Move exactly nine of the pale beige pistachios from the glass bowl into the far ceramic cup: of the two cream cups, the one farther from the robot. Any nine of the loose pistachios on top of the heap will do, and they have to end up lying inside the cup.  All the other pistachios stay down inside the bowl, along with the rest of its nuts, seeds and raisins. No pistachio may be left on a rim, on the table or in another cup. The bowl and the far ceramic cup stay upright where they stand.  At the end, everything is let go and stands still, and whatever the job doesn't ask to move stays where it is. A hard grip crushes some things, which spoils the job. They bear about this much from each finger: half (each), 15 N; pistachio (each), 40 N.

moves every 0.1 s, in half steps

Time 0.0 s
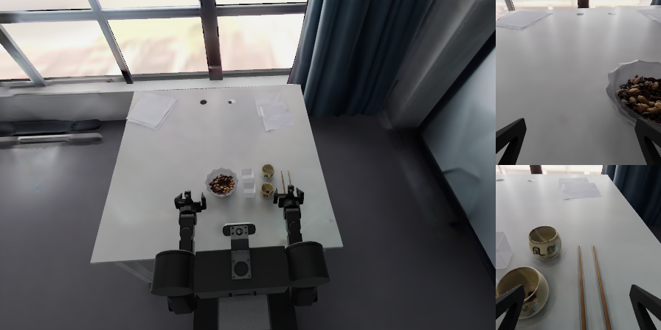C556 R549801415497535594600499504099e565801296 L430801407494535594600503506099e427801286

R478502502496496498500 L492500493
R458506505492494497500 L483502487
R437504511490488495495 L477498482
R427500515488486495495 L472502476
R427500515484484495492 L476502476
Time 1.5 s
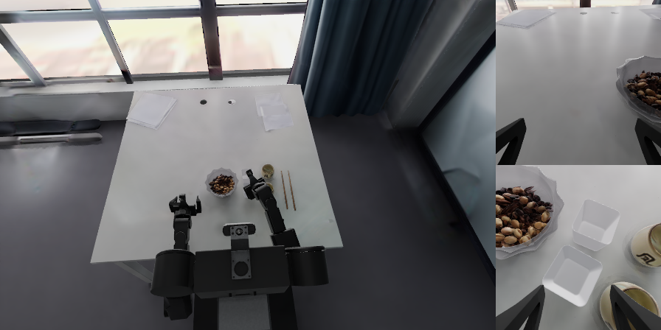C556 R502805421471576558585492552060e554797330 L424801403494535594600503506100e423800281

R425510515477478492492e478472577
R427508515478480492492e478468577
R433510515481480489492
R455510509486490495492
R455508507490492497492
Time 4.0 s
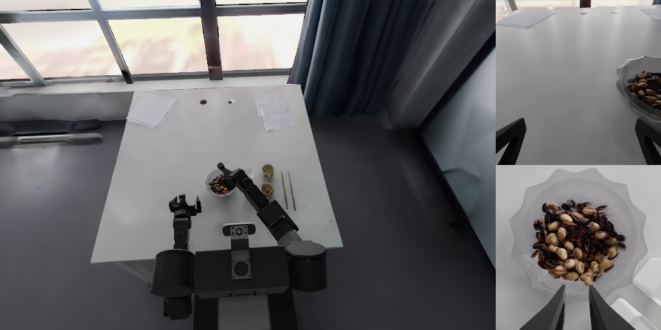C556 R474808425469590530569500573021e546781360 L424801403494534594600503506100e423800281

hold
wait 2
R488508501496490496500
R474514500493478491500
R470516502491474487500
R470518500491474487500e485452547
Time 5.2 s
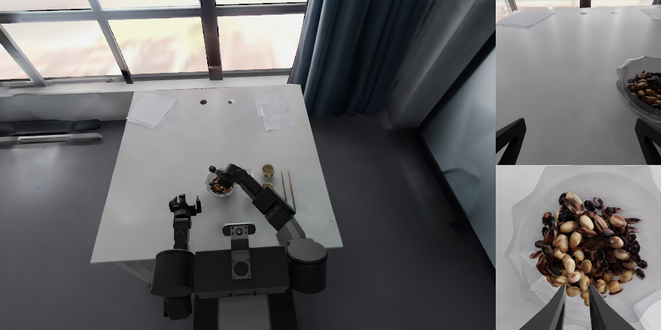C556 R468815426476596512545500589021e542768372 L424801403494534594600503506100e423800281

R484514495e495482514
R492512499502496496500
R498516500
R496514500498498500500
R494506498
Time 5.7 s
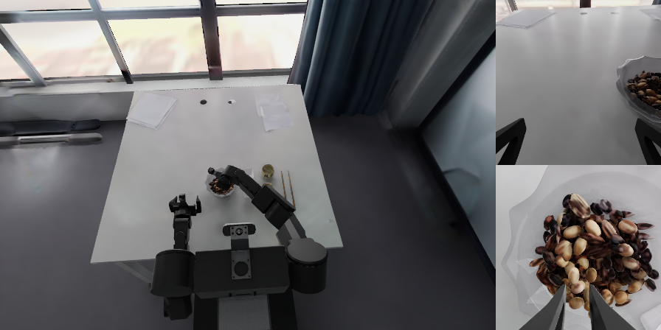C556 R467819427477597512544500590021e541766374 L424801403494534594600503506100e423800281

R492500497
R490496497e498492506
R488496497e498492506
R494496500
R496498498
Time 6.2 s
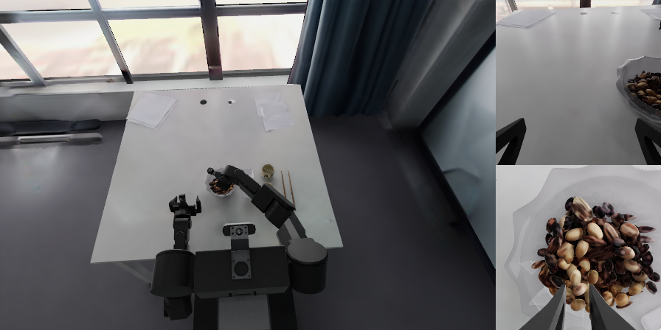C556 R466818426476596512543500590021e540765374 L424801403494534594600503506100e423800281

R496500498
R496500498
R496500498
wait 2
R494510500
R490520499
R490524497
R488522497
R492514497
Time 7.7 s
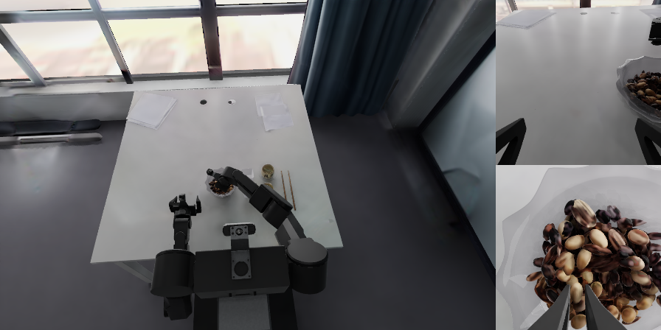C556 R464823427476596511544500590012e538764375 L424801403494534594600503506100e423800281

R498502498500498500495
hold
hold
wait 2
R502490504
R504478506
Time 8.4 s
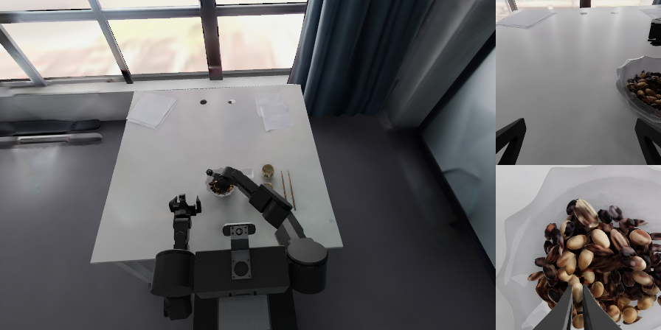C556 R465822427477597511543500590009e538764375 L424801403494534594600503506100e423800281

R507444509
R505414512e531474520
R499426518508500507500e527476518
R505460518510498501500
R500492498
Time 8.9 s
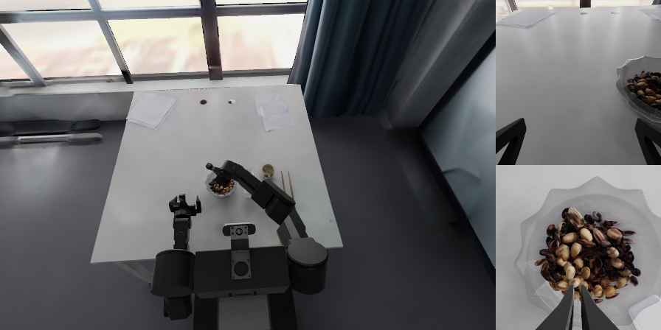C556 R465812429477597512544500590006e540760378 L424801403494534594600503506100e423800281

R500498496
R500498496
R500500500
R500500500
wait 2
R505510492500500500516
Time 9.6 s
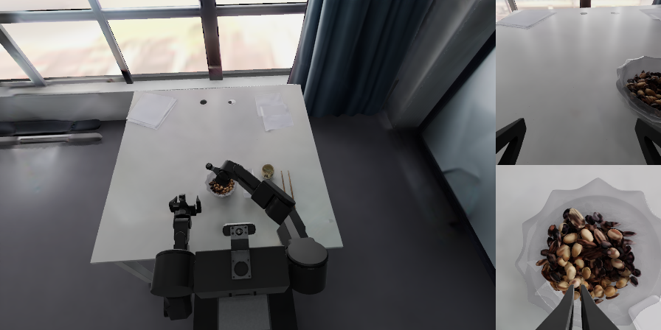C556 R465811429477597512543500590010e541760377 L424801403494534594600503506100e423800281

R509516485500500500516
R509518483500500500509
R505522488
R500518496e502492506
R498518498e497488508
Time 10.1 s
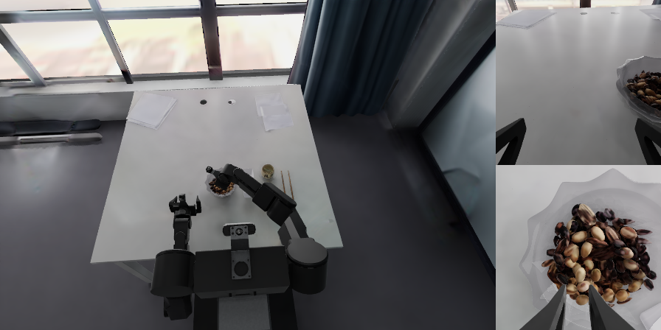C556 R464816425475596511543501590021e542762376 L424801403494534594600503506100e423800281

R506518504
R507510515
R503508512
R501502510
R499496508
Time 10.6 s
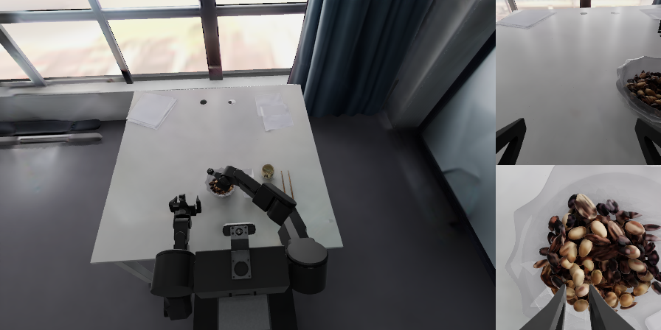C556 R466819426476597511544501590021e541761377 L424801403494534594600503506100e423800281

R496492506
R496492506
R496492506
R496492506
R496492506
R496496504
hold
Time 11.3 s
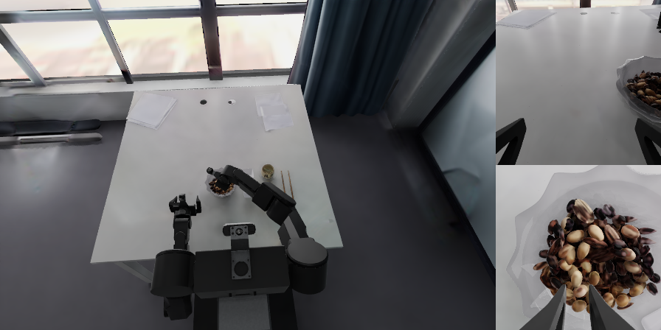C556 R465818426476596512543500590021e541761377 L424801403494534594600503506100e423800281

hold
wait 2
R498506500
R496512502
R496516500
R496512500
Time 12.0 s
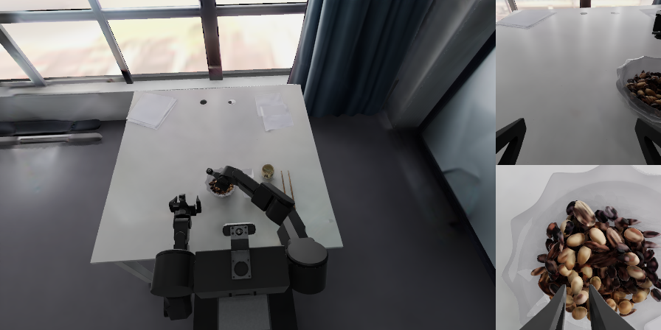C556 R464820427476596512543500590021e540761377 L424801403494534594600503506100e423800281

R498512502
R498514502
R500512502
R500506502
hold
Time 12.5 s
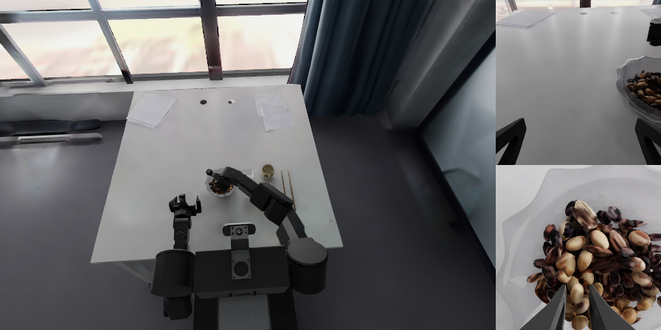C556 R464823427476596512543500590021e538761377 L424801403494534594600503506100e423800281

hold
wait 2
R500500500500500500495
R500500500500500500495
R500500500500500500492
R500500500500500500493
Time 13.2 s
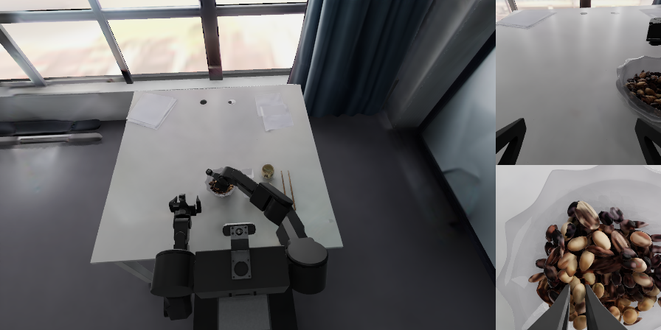C556 R464823427476596512543500590012e538761377 L424801403494534594600503506100e423800281

R502500500498502500495
hold
hold
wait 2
R502490502
R504478506
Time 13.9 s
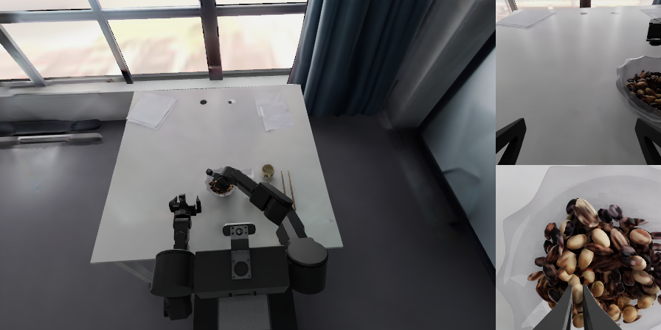C556 R464822427478597511544500590009e538760377 L424801403494534594600503506100e423800281

R503446508
R505418510
R501434512506498506500
R499468510506498504500
R500494500
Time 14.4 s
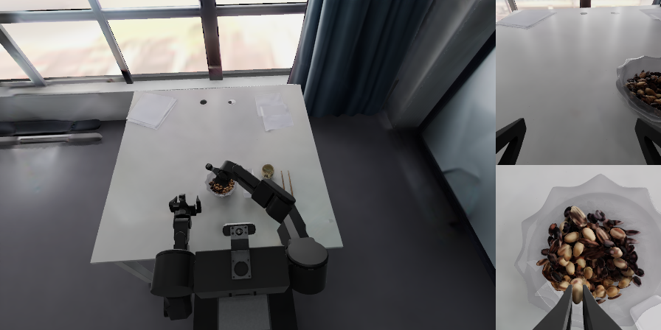C556 R465812428478597511544500590009e540758379 L424801403494534594600503506100e423800281

hold
hold
hold
hold
hold
R504500500
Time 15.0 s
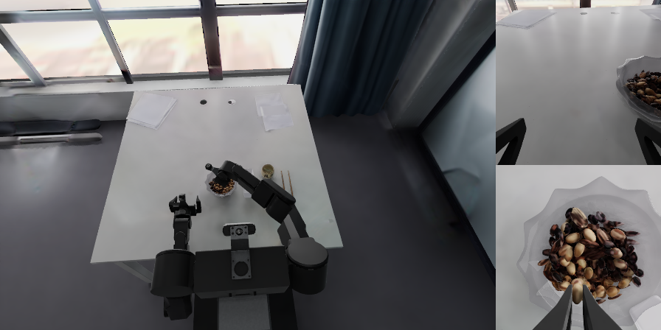C556 R465812428477597511543499590009e541758379 L424801403494534594600503506100e423800281

R504502500
hold
hold
hold
R522496508500504500500
R545494517500510500500
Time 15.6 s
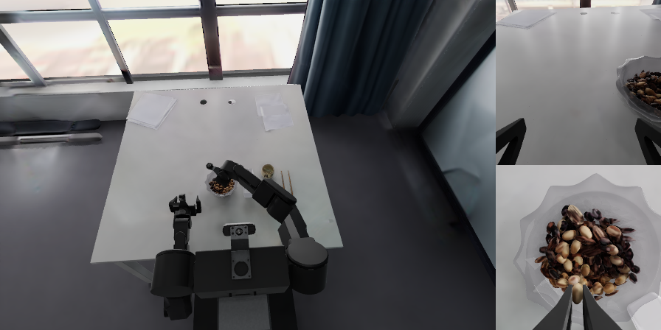C556 R467811430478597512545499589009e543758379 L424801403494534594600503506100e423800281

R564494527498516500500
R568498525496520498500
R563498521496522498500
R557498518496520500500e538492503
R559502516494522498500e538490503
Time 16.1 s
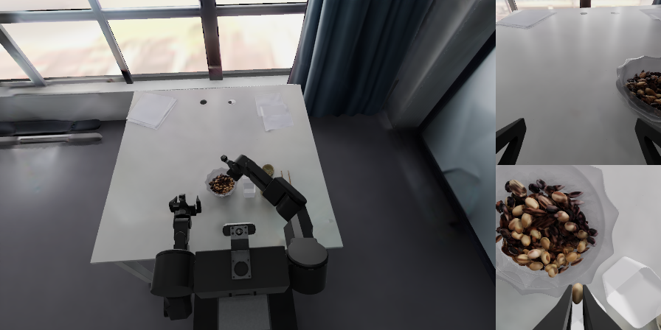C556 R484809436481597513562502578009e553758379 L424801403494534594600503506100e423800281

R570504523497524492500
R562494527498524496500
R558490526498526498500
R560490528498528498500
R562490529498526498500e527476508
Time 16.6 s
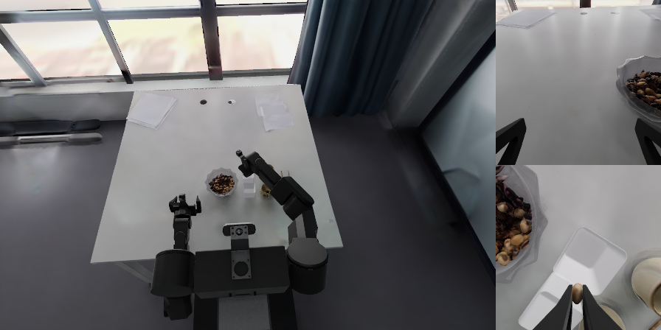C556 R500809442487598513580503561009e560757378 L424801403494534594600503506100e423800281

R564492529496526496500e527472510
R576490536499524490500
R568494531496524494500
R570500529496524496500
R572494533496524496500
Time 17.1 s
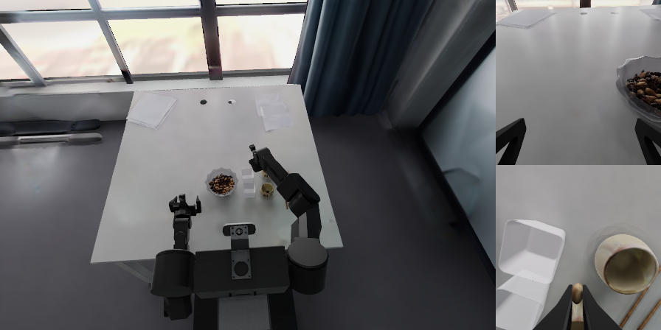C556 R515808448493599513590500544009e566753379 L424801403494534594600503506100e423800281

R570492531498522496500e519466511
R544494523498514498500e515468511
R545504519501506492500
R535512515498506496500
R535514513496506496500
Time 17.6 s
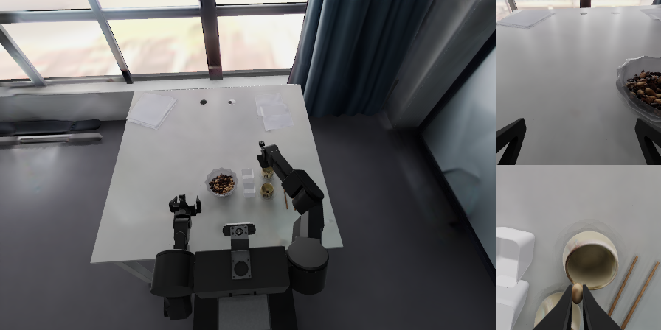C556 R525808452495599512594500535009e568748380 L424801403494534594600503506100e423800281

R529508512498506498500
R519510511
R513514509e495484508
R510516507e493484510
R514512507501500492500
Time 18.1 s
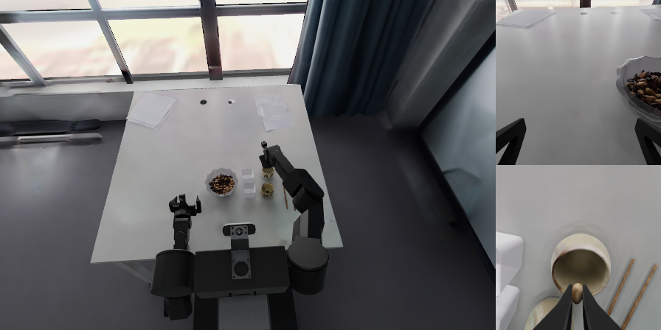C556 R528811454495599512594501533009e568747381 L424801403494534594600503506100e423800281

R512514507
R506516506
R504512504
R496506502
R492502501
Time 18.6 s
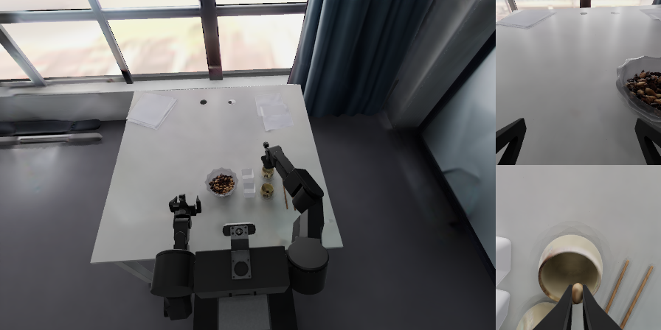C556 R530814455496599512595500532009e568747381 L424801403494534594600503506100e423800281

R494502502
R496498502
R500496504
hold
hold
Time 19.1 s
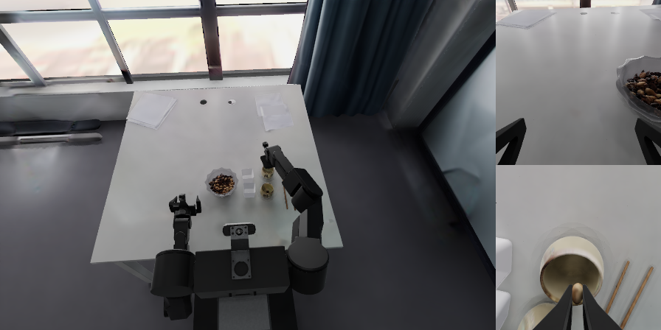C556 R529813455497599512594499533009e566746382 L424801403494534594600503506100e423800281

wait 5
R492502499
R486504501
R488514501
R496522504
R506530502
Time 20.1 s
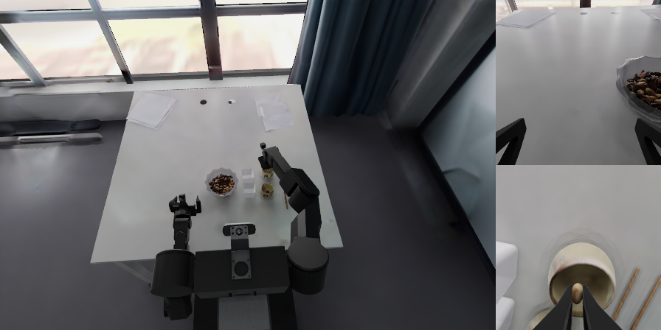C556 R526816456496599512594500534009e563747383 L424801403494534594600503506100e423800281

R508534503
R504530500
R504526498
R506516498498502500506
R508508499498502500506
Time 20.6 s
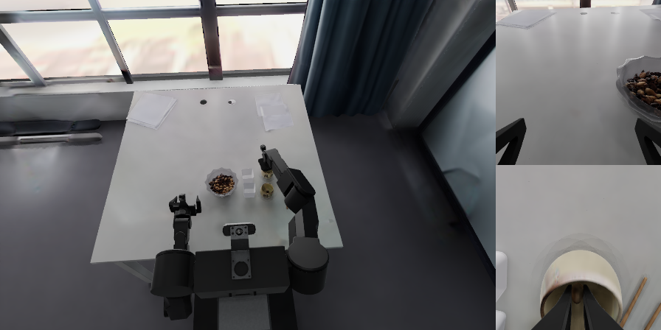C556 R527822456496599512594500533012e559747383 L424801403494534594600503506100e423800281

R506504500
hold
hold
hold
R502492506
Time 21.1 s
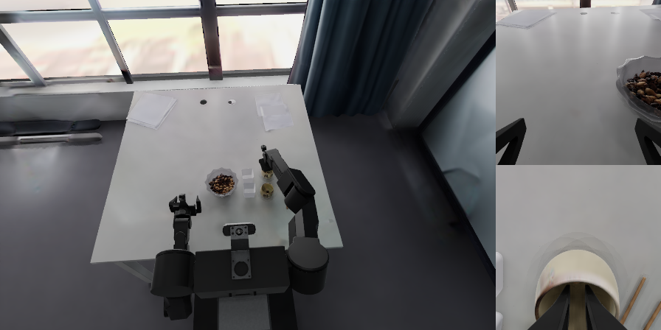C556 R527822456496599511594500533014e559747383 L424801403494534594600503506100e423800281

R503486510
R505468510
R504454504
R498440502504496502500
R498428504506494502500
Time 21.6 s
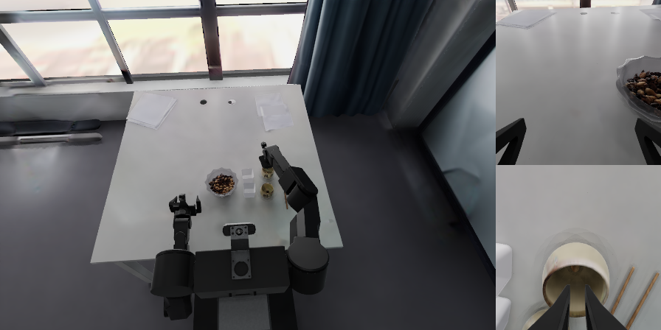C556 R528814456498599510594499533014e562745383 L424801403494534594600503506100e423800281

R472442498508490505500
R443462490510486507500
R425488478507480509505
R424502474505476508505
R424518468504476506505e486514497
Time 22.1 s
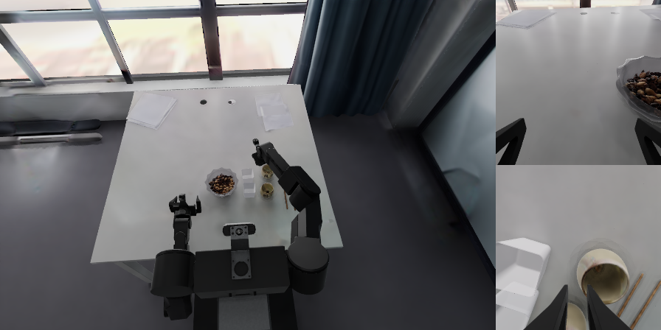C556 R515806455491598517589501545018e564745383 L424801403494534594600503506100e423800281

R422522464506476506500
R425522462506472506500
R425520462506472506500
R426522465506474506506
R424520464506472506506
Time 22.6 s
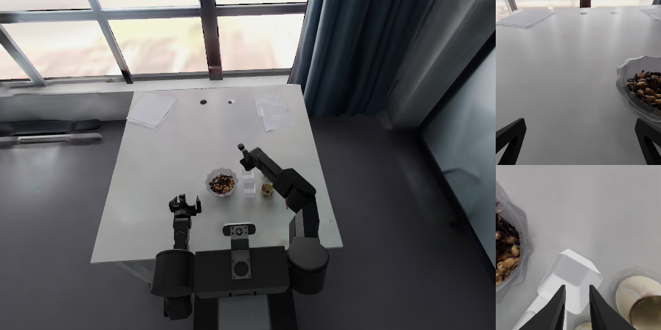C556 R497807450480596521577502563023e559747383 L424801403494534594600503506100e423800281

R429522463506472504506
R429522463506472506500
R429522463504474506500
R430524465504478504500
R432526467504480504500
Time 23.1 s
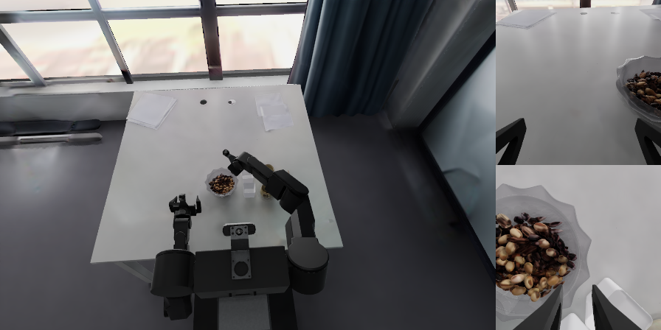C556 R478808445469592523561501579027e552748384 L424801403494534594600503506099e423800281

R444530470502482502500
R474530478500490498500
R483536485498494498500
R483542489500494500500
R481542489
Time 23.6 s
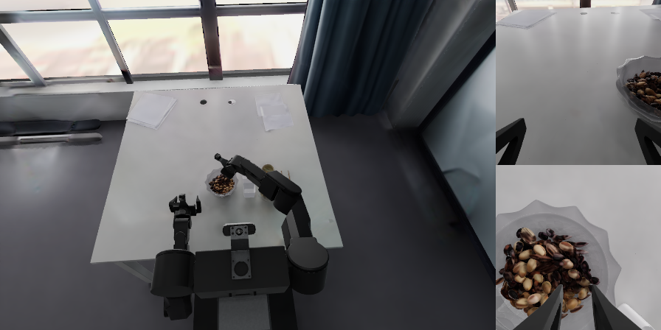C556 R469811443465591523554499584027e545748384 L424801403494534594600503506099e423800281

R487536485496496498500
R495536488
R502536494
R502536494
R498534494
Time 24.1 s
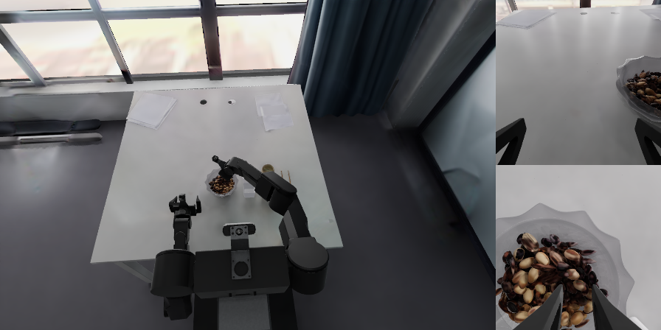C556 R466815442465591522552499585027e540748384 L424801403494534594600503506099e423800281

R499532492498498498500
R500532494
R504528494
R507522492
R505516492
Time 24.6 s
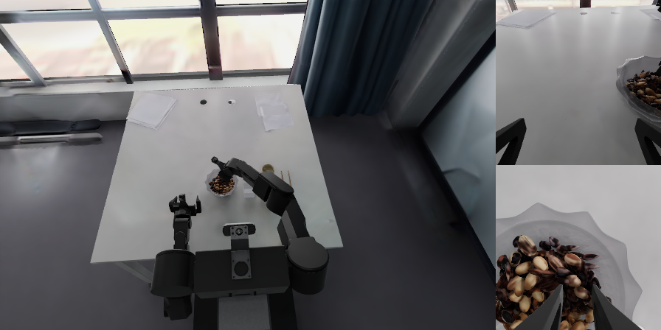C556 R466818443465591522551499586027e537748383 L424801403494534594600503506099e423800281

R505516492
R505514492
R503514492
R503514490
R503512492
R500506494
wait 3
R496512502
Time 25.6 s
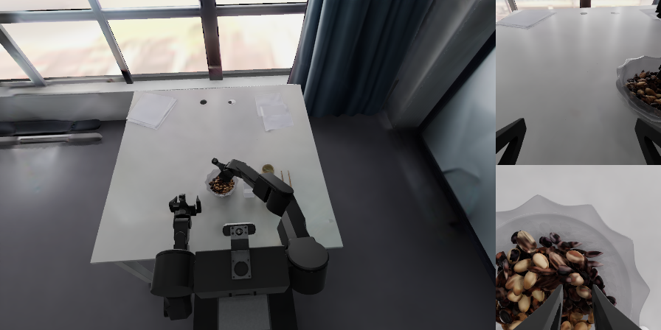C556 R466820442465591521551500586027e537749383 L424801403494534594600503506099e423800281

R494524502
R494530502
R494526502
R502516504
R506506504
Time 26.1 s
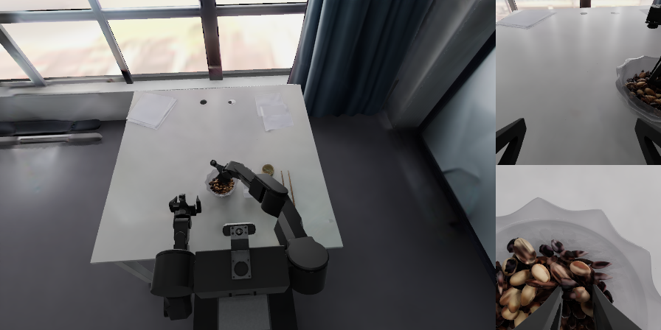C556 R463824442464591521551500586027e531749382 L424801403494534594600503506099e423800281

R508506503500502498495
R508504503500502500495
R508504503500502500492
R508506503500502498492
R508504503500502498492
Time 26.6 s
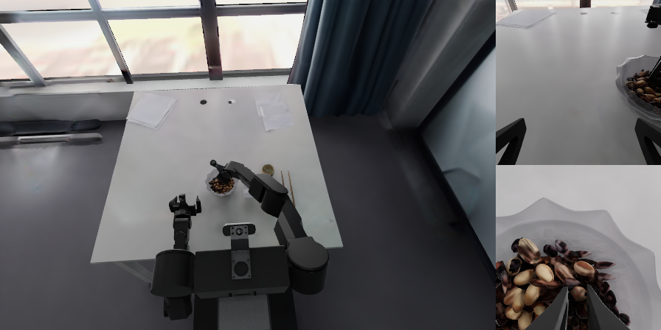C556 R463824442464591521551500586015e531749382 L424801403494534594600503506099e423800281

R506504500500502498493
R506504500500500500494
R504504500500500500495
R506504500498500498495
R506504500498500500506
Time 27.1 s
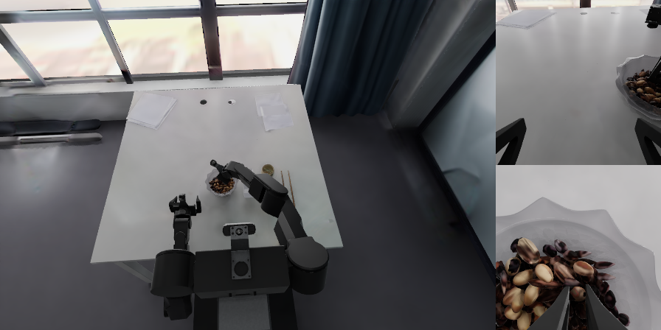C556 R463824442464591521551500586014e532749382 L424801403494534594600503506099e423800281

R506504500
R506492504
R507480509
R511448509
R513416513
